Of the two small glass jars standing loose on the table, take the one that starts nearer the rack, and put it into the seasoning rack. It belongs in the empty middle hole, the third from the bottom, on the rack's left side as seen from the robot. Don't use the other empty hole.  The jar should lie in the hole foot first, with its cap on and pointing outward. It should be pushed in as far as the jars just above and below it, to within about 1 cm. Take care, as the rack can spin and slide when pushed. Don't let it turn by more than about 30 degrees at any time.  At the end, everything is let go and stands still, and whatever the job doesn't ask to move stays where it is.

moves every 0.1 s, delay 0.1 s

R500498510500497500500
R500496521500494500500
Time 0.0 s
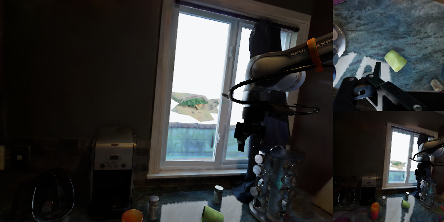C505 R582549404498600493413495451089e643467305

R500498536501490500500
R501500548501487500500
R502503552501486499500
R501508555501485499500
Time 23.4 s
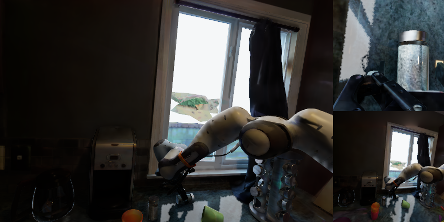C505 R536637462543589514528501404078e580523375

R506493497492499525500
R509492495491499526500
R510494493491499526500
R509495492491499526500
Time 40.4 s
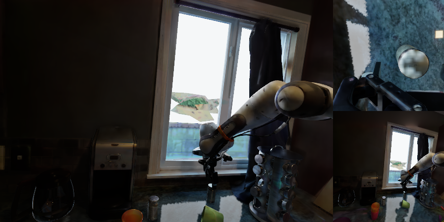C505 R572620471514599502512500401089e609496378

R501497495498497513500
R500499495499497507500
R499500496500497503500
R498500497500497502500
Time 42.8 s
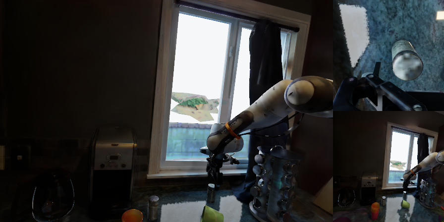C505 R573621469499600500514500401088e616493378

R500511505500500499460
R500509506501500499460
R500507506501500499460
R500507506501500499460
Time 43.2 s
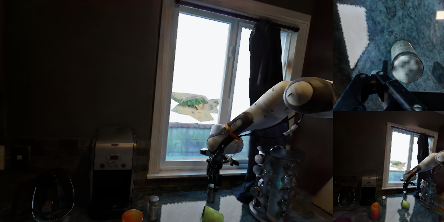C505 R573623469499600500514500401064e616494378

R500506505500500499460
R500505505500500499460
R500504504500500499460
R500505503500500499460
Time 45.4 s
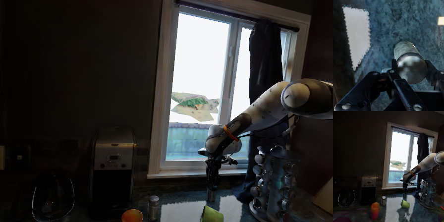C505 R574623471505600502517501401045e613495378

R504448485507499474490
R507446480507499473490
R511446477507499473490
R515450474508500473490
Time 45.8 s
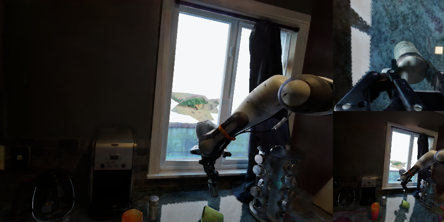C505 R573614468530595510523503403045e606492373

R517453472508500473490
R519458469508500473490
R520461465508499473490
R522465462509499474490
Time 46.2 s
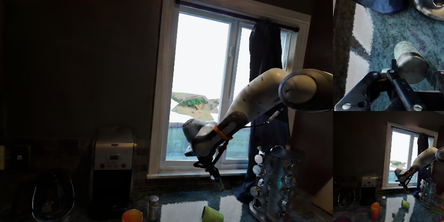C505 R575605462554582518527503404045e600490366

R524467461509499474490
R526469460510499474490
R528471460510498474490
R531474462510498474490
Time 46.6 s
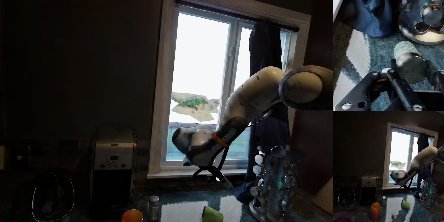C505 R579600453573563525531502405045e595489362

R533476463510498474490
R526480473508499481490
R526483480507499483490
R526484485507499484490
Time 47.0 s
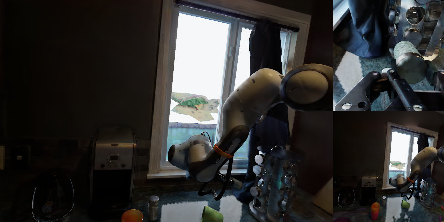C505 R586597444585542532535500406045e591490358

R527485487507499484490
R521486489506500488490
R518487492505500492490
R516486494505500494490
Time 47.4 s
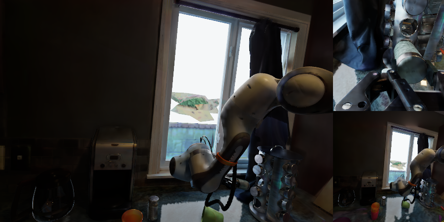C505 R592597442589530535537498407045e589491358

R517485496505500496490
R517485496504501496490
R516486495504501497490
R515486495504501497490
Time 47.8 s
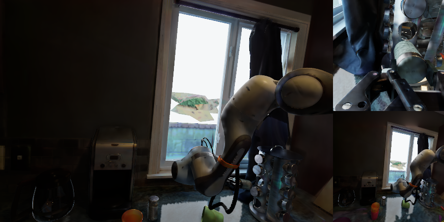C505 R595597442590526536538498407045e588491358

R514486495504501497490
R512486495504501498490
R509486495504501499490
R507486495504500499490
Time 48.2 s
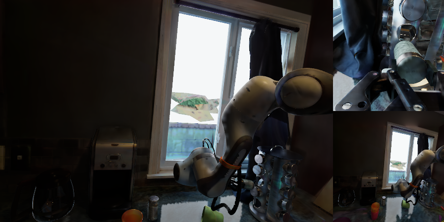C505 R597597442590524536537498407045e588491358

R506486495503500499490
R506486494503501499490
R505486494503501499490
R505487494
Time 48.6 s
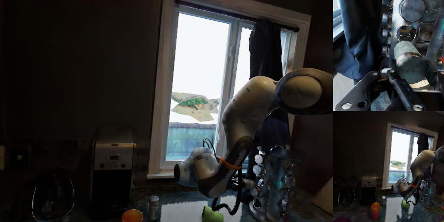C505 R598597442590523536537498407045e589491358

R503489495
R501492496
R500495497
R500499498
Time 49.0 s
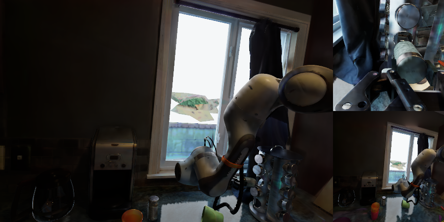C505 R599594441591522536537500407045e590490357

hold
R501502501
R500502502
R500502502
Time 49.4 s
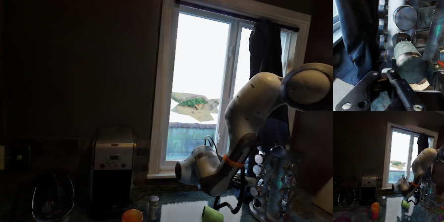C505 R599593440591522536537500407045e590489356

R500502502
R500502502
R499502502
R499502502
R498502502
R498502502
R498502502
R499502502
R499502502
R499502501
R499501501
hold
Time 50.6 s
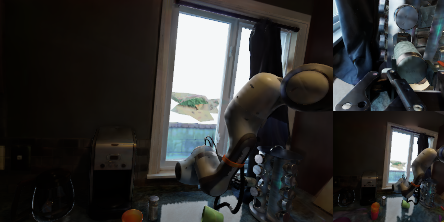C505 R599594441591522536537500407045e590489357

hold
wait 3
R503500501
R506500502
R508499503
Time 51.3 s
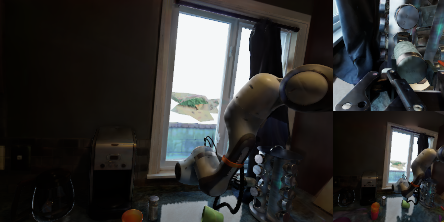C505 R599594441591522536537500407045e590490357

R509499504
R510500504
R510500503
R511500503
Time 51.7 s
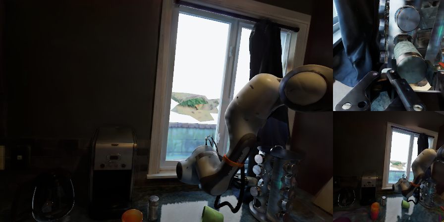C505 R601594442591522535536500407045e591490358

R511500503
R510501502
R511501501
R511501501499498502490
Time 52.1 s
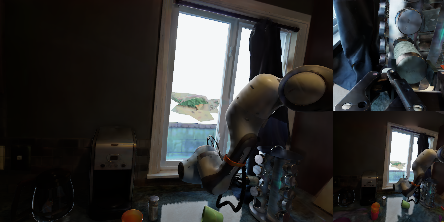C505 R603593443591521535535501406045e591490358

R510501501499498502490
R510500501499498502490
R510499501499498502490
R510498500499498502490
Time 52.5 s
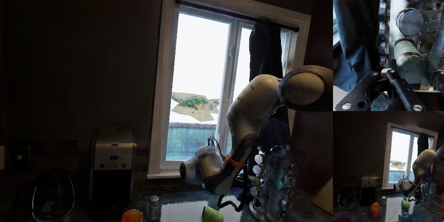C505 R605594444591521535536500407045e592490359

R510497500499498502490
R511497499499498502490
R511496499499498503490
R511496499499498502490
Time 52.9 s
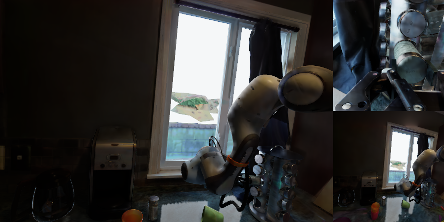C505 R607594445591520535536500407045e592490359

R510496499
R510498499500498501490
R511500499500498500490
R511501500501498498490
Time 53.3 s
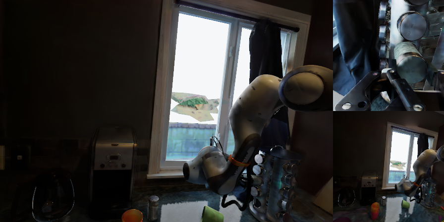C505 R609593446592519535536500407045e593489359

R512503500502499497490
R511504500502499497490
R511505500502499496490
R511505501503499495490
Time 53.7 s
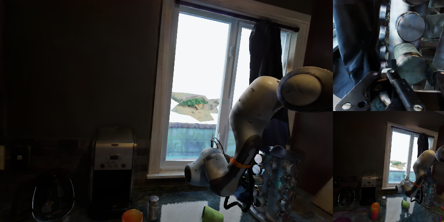C505 R611594446592517536537499407045e592490360

R510504500503499495490
R510504501503500495490
R510503501503500495490
R510503501503500495490
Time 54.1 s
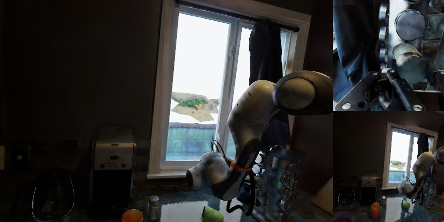C505 R613595447592512537537499407045e591492361

R510503501503500495490
R510503502503500495490
R509502502503500496490
R509502502502500497490
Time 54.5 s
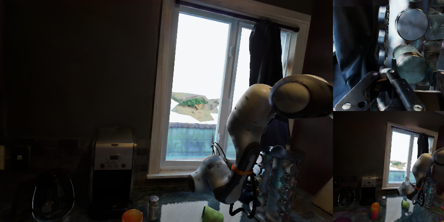C505 R616596448592508537538499407045e590494362

R509501502
R509501502
R510500502
R511501503
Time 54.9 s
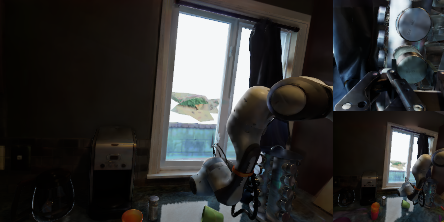C505 R618597449593506537538499407045e589495363

R510501503
R511501503
R511502503
R509502502
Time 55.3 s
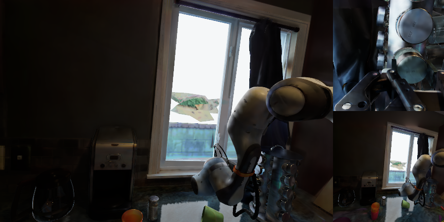C505 R620596450593505537537499407045e590495364

R507502501
R505502500
R504502500
R504502499
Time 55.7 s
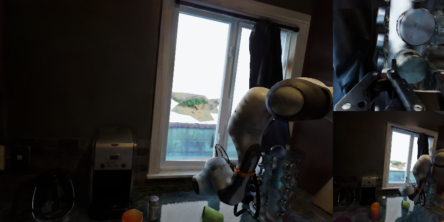C505 R622597450593505537537499407045e590495364

R503501498
R502500498
R502500497
R502500497
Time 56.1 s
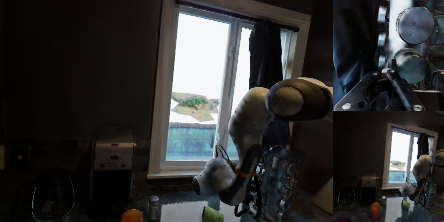C505 R622597451592505538538500407045e590495364

R502500497
R502500497
R502500498
R502500498
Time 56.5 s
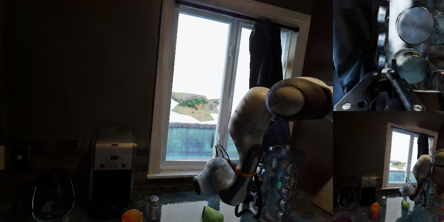C505 R622597450592505538538500408045e590495364

R502500498
R502500498
R502500498
R502500499
R502500499500501500519
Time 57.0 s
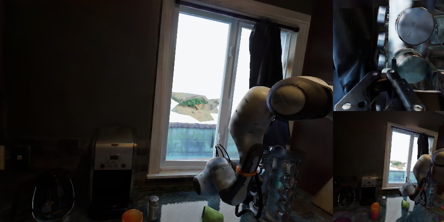C505 R622597450592506538538500408045e590494364

R502500499500501500519
R502500499500501500519
R500500499500501500512
R495500501
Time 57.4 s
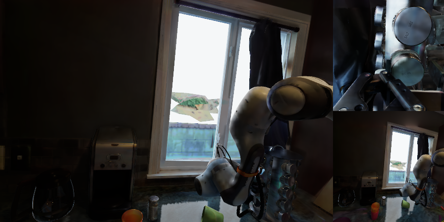C505 R624597450593505537537499407063e590494364

R493500502
R493500502
R494500502
R495500502
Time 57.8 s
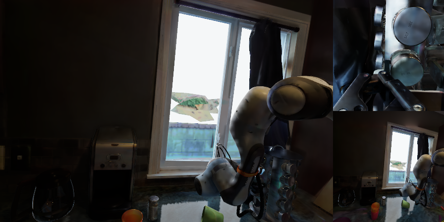C505 R623597450593506537537500407064e590494364

R497500501
hold
hold
R494500497
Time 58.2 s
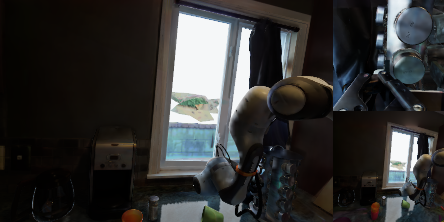C505 R622597450593506537537501407064e590494364

R487499495
R479498492
R476496491
R476495491
R480495493500500497500
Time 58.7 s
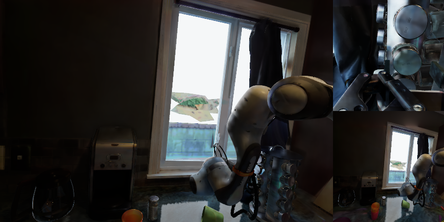C505 R617597448592508537537501407064e589494363

R487496496500500497500
R491497497499500497500
R493497497499501496500
R492497497499501496500
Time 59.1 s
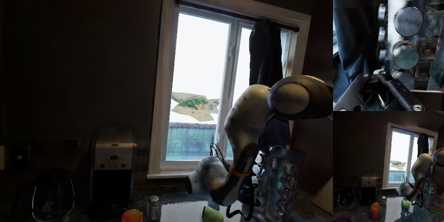C505 R612597446592508538538502408064e588494361

R490497497499501496500
R489498497499500496500
R490499497499500496500
R493499498499500496500
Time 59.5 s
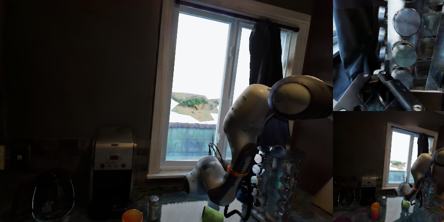C505 R610596445592508538538502407064e588495361

R496499499499501496500
R498499500499501496500
R499499500499501496500
R499500500499500496500
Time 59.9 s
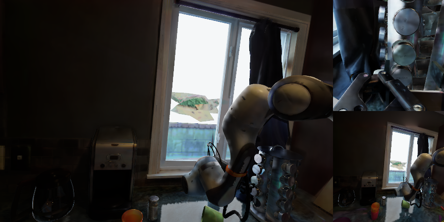C505 R609596445592508538538502407064e587495361

R499500500499500496500
R499500500499500497500
hold
hold
